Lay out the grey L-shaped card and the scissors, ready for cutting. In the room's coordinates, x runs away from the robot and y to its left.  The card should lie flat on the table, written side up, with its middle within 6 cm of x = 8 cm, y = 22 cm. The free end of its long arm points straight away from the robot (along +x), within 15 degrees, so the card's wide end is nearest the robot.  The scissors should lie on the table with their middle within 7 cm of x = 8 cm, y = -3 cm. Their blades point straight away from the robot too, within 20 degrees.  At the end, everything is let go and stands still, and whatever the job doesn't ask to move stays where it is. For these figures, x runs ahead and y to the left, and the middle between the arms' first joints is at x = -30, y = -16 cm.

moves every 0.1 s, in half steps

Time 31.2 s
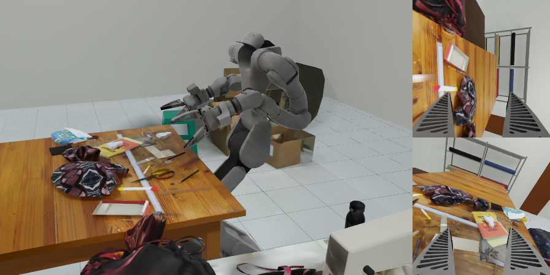C520 R449665762417543465450470581119e604621799 L469644637411535470468406487119e613648702

R494506494510490495500 L485516512495508490500
R487512489519478490500 L472532524490518479500
R480506486523474489493 L463532527487524476491e518508275
R476502485523474489493 L459530530489524479491e536416111
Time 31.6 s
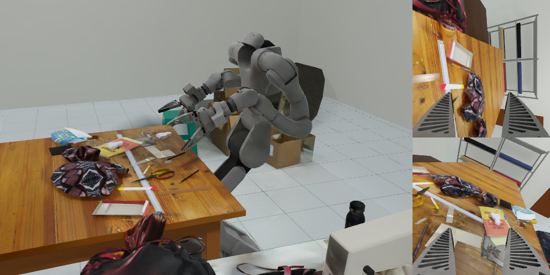C520 R448669761427555460436466569113e593633808 L465648640412542476458409494112e611650683

R476502485523474489493 L459548536486526469490e464294014
R474500484524474492500 L455568541483532460495e394232042
R474502484524474492495 L457584537479534452492e343208107
R475504487524474492500 L459598525473534445495e311200178
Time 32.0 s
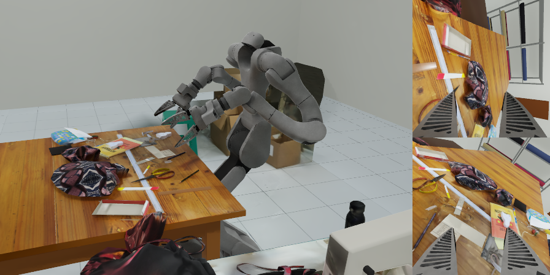C520 R446671759441568457421463549105e564645824 L458651652413548490452413502100e607635638

R474506490524474492494e339510563 L463602508467532443492e296212253
R474510490525474490500e343490556 L466598481463528444495e296238323
R471510492525474490495 L465580455459522449492e314270381
R474510490525474490500 L459548436461518460495e341312429
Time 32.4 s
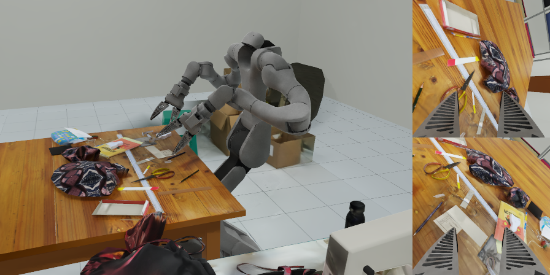C520 R443674757456580460411464527097e534643835 L454667664426568501434428523089e581608612

R476514491525474490494 L454534440466518464492e351336452
R475514493525474490500 L447528447469520463495e341336468
R475514493525474490494e383422528 L442526455469522461492e336334483
R470512493524474492500e387412523 L439524463468526460495e329332497
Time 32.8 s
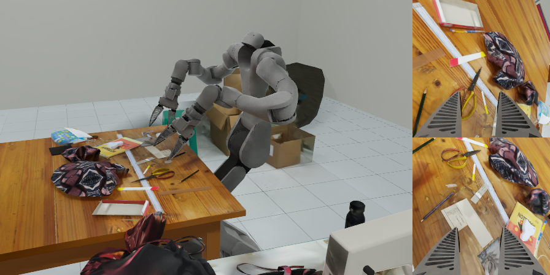C520 R442679756473590467404472504089e511632840 L450676664437578503428440535079e563594607

R464510500525474494494 L437524469466532458492e327330514
R463508497525474494500 L436522472464536457495e325330530
R463502497523474496495 L436516472464538459492e332334547
R455492494520476497500e413438475 L436508472465538462495e343346562
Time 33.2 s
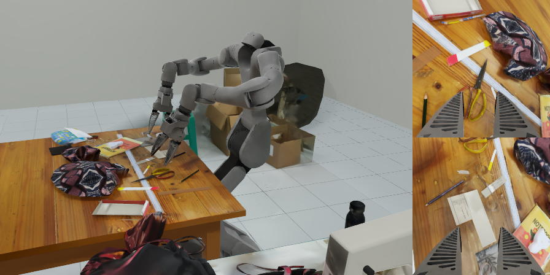C520 R440686756487597479403483480081e493620839 L447686666458591503424463553068e541580610

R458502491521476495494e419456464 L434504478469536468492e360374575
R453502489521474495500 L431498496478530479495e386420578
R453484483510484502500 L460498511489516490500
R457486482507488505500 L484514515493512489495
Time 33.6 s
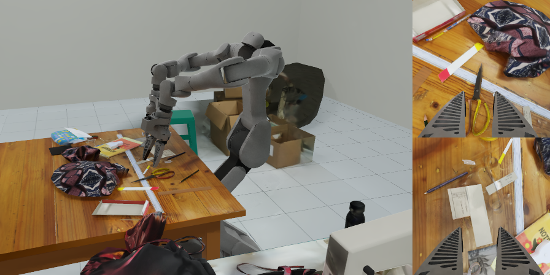C520 R435689756495599491407492465076e481613833 L437687664471596496430482569060e521565622

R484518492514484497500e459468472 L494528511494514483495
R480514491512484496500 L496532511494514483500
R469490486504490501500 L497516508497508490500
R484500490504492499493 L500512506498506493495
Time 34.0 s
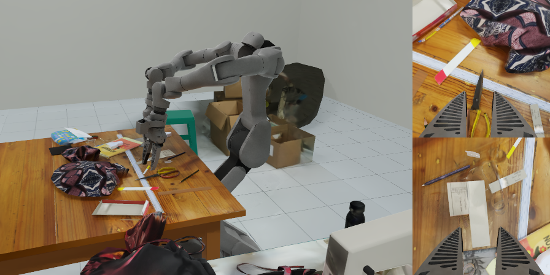C520 R433692756499600498410498457074e475609828 L436692665479598495435490575055e514565629

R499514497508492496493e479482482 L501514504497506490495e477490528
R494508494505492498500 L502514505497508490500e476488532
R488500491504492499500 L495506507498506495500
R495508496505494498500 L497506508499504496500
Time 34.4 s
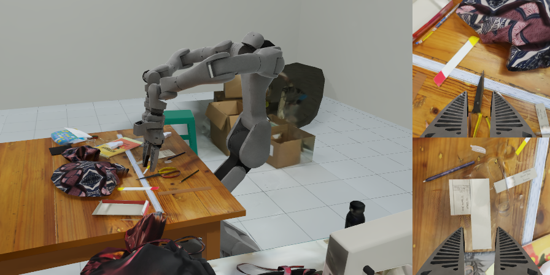C520 R433695756501600503412502452068e472607825 L436694665483598493437495578051e510564633

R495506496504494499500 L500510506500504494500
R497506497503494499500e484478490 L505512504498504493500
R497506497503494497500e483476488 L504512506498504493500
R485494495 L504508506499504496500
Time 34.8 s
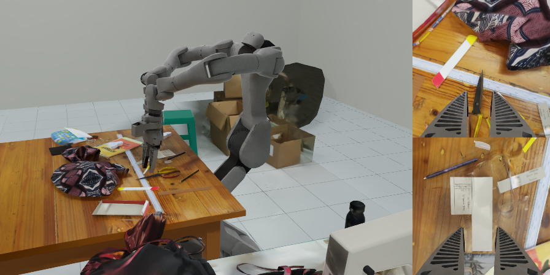C520 R432697756503600506414505449068e470604823 L436696666486599492440498580051e508564636

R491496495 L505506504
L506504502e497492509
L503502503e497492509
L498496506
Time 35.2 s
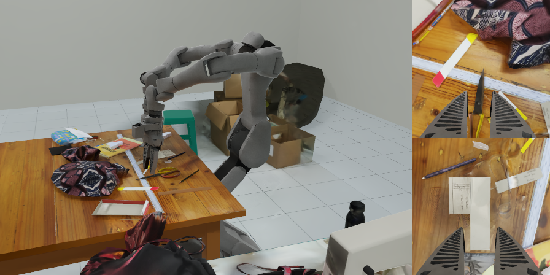C520 R432696755503600506414505449068e469604823 L436697665487599492440499580051e507564637

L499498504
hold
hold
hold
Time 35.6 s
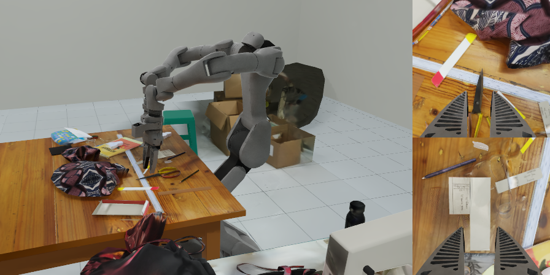C520 R432697755503600506414505449068e469604823 L436696666487599492440498580051e507564637

hold
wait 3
R501500498502500501494 L503500503501502498486
R501502498502500501494 L507500505501504498486
R499500497 L509500505500506500494
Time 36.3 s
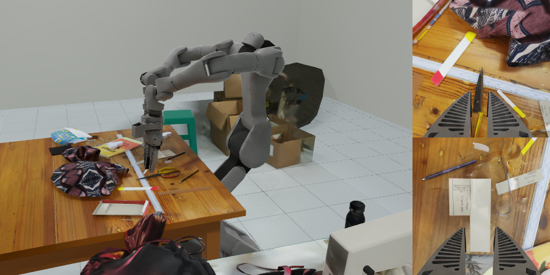C520 R432697755503600506414505449062e469603822 L437697667488599493441499581035e507564637

R500502500e494476500 L511502504500508500500
Re492468499 L508502501500508500500
R488488493 L504500499500508500500
R490492492 L503500497497508501500
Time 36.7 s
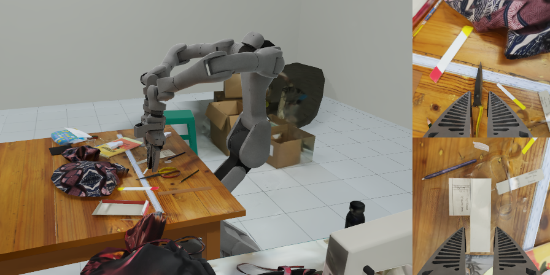C520 R432697755502600506414505449062e467599822 L440697668489599495445498583035e508563636

L503500497497508501500e501486504
R503502499e492476497 L504500499497508501500e501486504
Re491470497 L503496503499510502500
R488488493 L507498505500510500500
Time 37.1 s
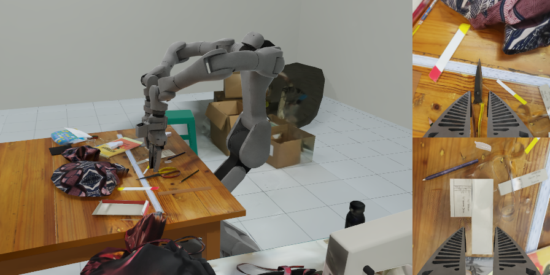C520 R433698755503600506414506449062e466597822 L442697669489599496449498586035e508561637

R491494495 L501500496
R501502498 L498504495
R501504498e493480495 L498508495
R501504496e491474495 L498510495
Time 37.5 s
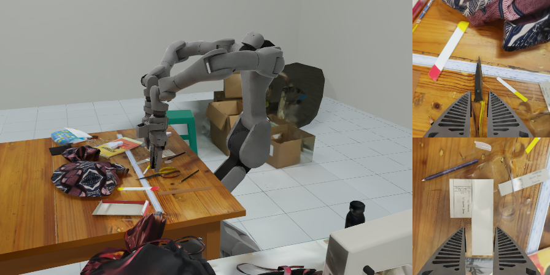C520 R434699754503600507414506449062e466595821 L443698670490599496450498587035e508561637

R493494491 L498510495e498496506
R496496492 L499512496e498496506
R501502496 L496506499
R503502497 L498508499
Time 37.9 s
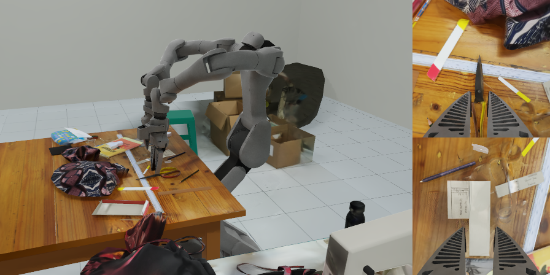C520 R433698753502600506414505449062e465594820 L443700670489599496451498587035e508562637

R503506499e495482496 L499508497
R502510501e495482496 L499510497
R492504497 L495508496
R496506499 L496508494
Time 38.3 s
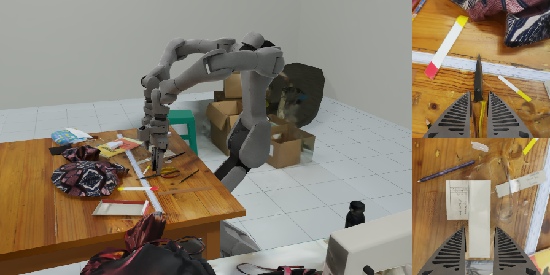C520 R433699753502600506414505449062e464592819 L444701670490599496451498587035e507562638

R502510501 L494508494
R504512501 L494508494
R506512502 L492506493
R504510501 L493504491
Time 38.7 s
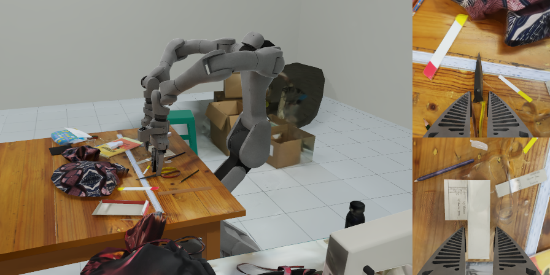C520 R432701753502600506414505449062e464593819 L444702670490599496451498587035e507563638

R504510501 L495502492
R504510501e495488496 L494502494
R504510501e495488496 L494500494
R500500500 L500500500500500500500
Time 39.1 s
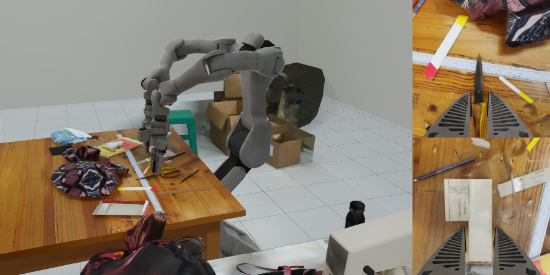C520 R433702753503600507414506449062e464592819 L443702670489599496451498587035e507563638

R500500500 L500500500
R500498500
hold
hold
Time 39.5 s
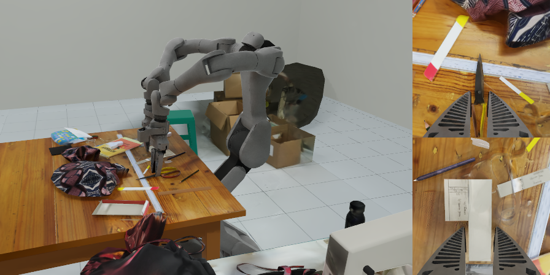C520 R433702753502600506414505449062e464592819 L443703670490599496451498587035e507563638

hold
hold
hold
hold
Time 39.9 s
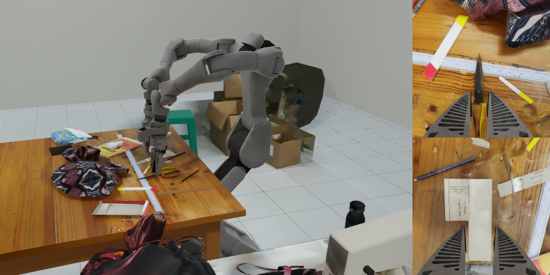C520 R433702753502600506414505449062e464591819 L443702670490599496451498587035e507563638

hold
hold
R500502500500500500493 L500504500499500502500
R501502498500500500493 L499508497
L496510494497502503500
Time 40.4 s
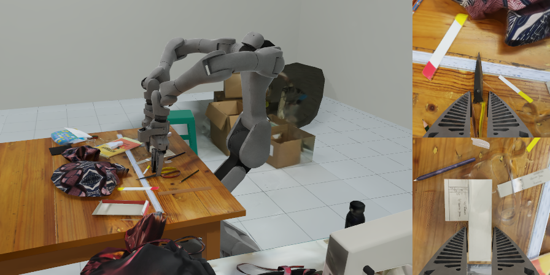C520 R433702753502600506414505449054e464591819 L444703670489599496451498587035e507563638

L495508492
L495504496
L496502499
L497502497
L497502497
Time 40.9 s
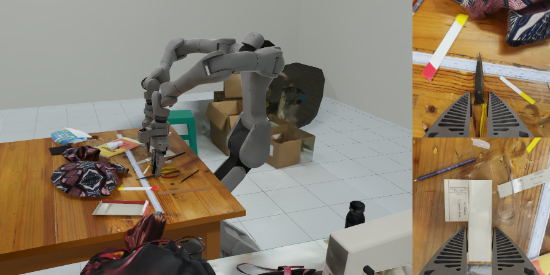C520 R433702753502600506414505449054e464591819 L443704669489599495451499587035e507564638

L495502496
hold
hold
hold
hold
hold
R500502500
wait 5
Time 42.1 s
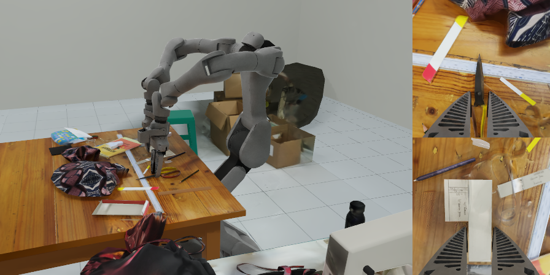C520 R433702753502600506414505449054e464591819 L443704669488599495451499587035e507564638

R500502500500500500482 L500500500500500500465
R500502500500500500482 L500500500500500500465
R500500500500500500492 L500500500500500500482
R500500500500500500492 L500500500500500500482
R500500500500500500492 L500500500500500500482
hold
R504458495498500499505 L506472502500500500505
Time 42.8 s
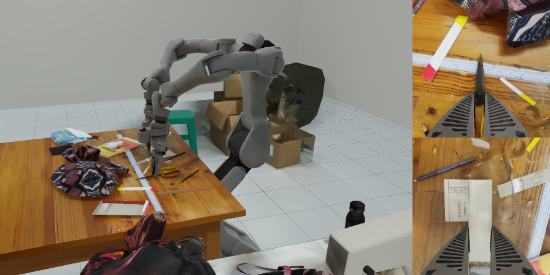C520 R434701753503600506414506449046e464591819 L443703669488599495452499587019e507563637

R508416490 L509444503
R508420471499488502500 L513430505
R513448460499476504500 L518428509
R525472449499466502500 L535440498
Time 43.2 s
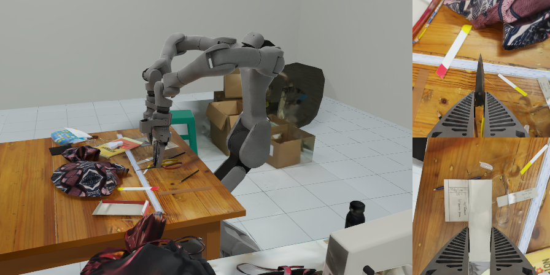C520 R437690748502600506420505441046e462585817 L446692669488599494452499588019e512556634

R530484447499462502500 L549450488502496501500
R533492444499462502500 L561470478
R536494443500462500500e481472459 L565484475
R536494443500462500500e480468455 L562490471
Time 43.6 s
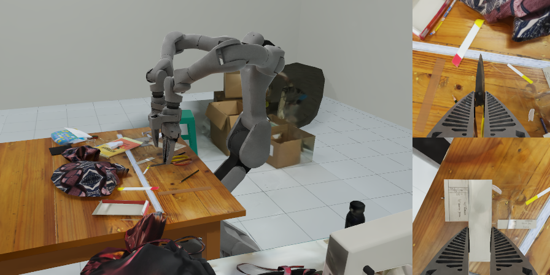C520 R443689737501600506437506422046e459582810 L458687665488599495451499587019e521551627

R529488438499462502500 L558490470502498501500e548472473
R533494438499462502500 L560492471e549470477
R537498439499462502500 L552488474
R523496460500476500500 L530490488
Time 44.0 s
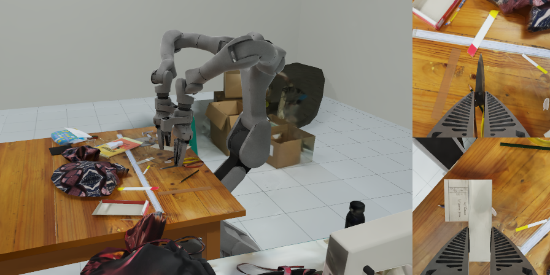C520 R448688725499600506457505410046e456579801 L470687659489599495450499587019e530547622

R525498460500478500500e492478459 L529494489502498501500
R533500446500474500500e491476443 L542498483e531480492
R529496449499474502500 L540498485e526474499
R529498449499474502500 L526498488499498504500
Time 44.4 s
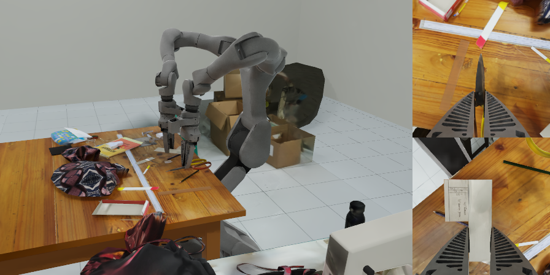C520 R453688716498600506472505404046e455577792 L478688656489599495449499586019e536545620

R533498440499472502500 L533510486
R531500450500476500500 L533512491
R531512456500472500500e500492447 L519528494e495500502
R529518455500468500500e503492446 L512544496e478504509
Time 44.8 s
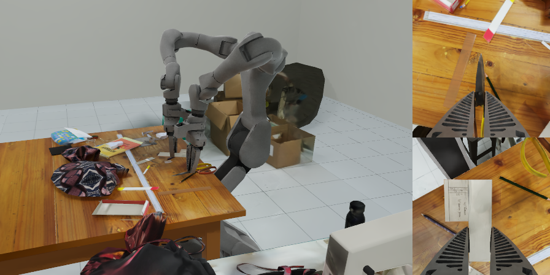C520 R458690706497600505490505401046e455577783 L484693654488599495448498585019e538546618

R521512465500476500500 L505534498
R509520482499484502500 L504526501
R502532494501486503500 L502524501
R504532499502488501500 L502522501
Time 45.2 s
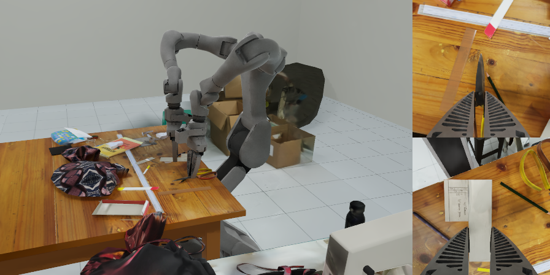C520 R460694701496600505501505400046e455578777 L484699653488599495448498586019e534548619

R503526497500490500500 L502518501
R503522499500492500500e502496490 L502516501
R502518501500494500500e502492488 L500512500e486500508
R499508497500494500500 L500510500e488496509
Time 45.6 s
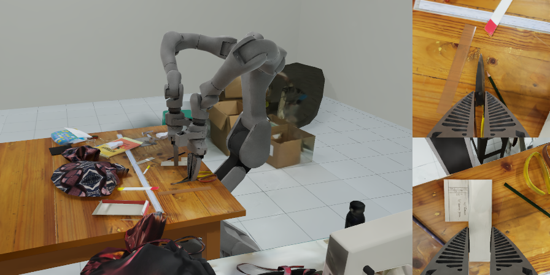C520 R460699701496600504506505400046e455578775 L484702653488599495449498586019e532550620

R499508497 L500506500
R500510500500496500500 L501506503
R502512501500494500500 L503506503
R500512500 L501506503
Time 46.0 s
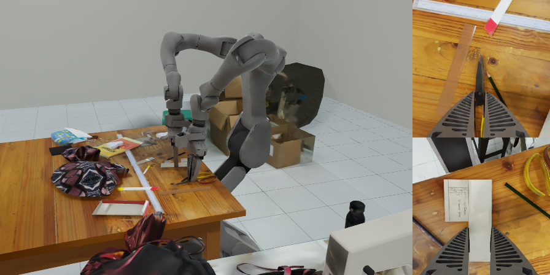C520 R460700700496600504508504400046e455579775 L484703653488599495449499586019e531550620

R499508502 L502504501
R499504502
hold
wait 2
L498502506
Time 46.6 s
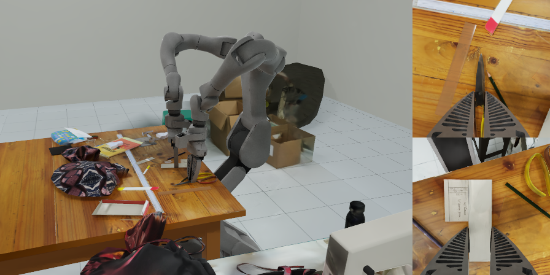C520 R460701700496600504509504400046e455579774 L484703653488599495448499586019e531550620

R499504502 L495502509
L497502508
L499502508
R500502500 L498500510
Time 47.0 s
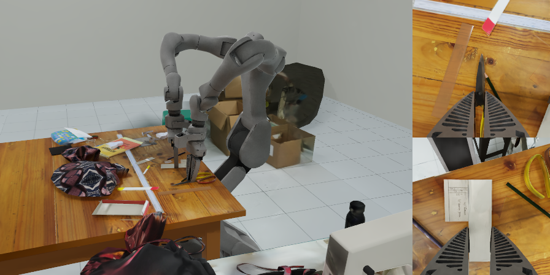C520 R460701700496600504509504401046e455580774 L483704655487599495449498586019e530551621

L498500510
L502502507
L505502504
L508500503
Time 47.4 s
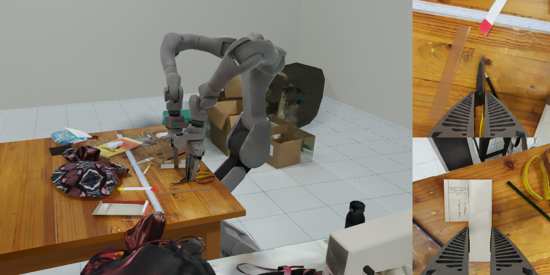C520 R460702700496600504509504401046e455580774 L482704656487599494449498586019e529551621

L508500503
L506500502
L506500502
hold
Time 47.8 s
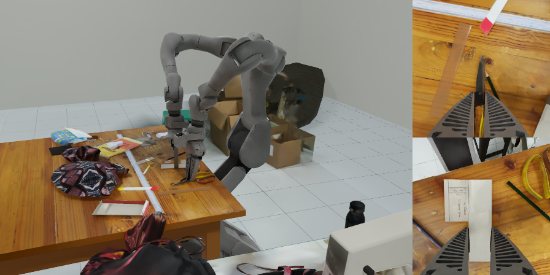C520 R460702700496600504509504401046e455580774 L483704656488599495449498586019e529551621

hold
hold
R500500500500498500521 L500500500500500500514
R500500500500498500521 L500500500500500500512
R500500500500500500514 L500500500500500500508
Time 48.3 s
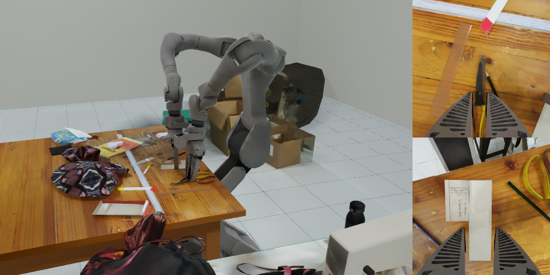C520 R460702700496600504510504401064e455580774 L483704656488599495448498586029e529551621

hold
hold
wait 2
R500476500 L500478500
R500452500 L500456500
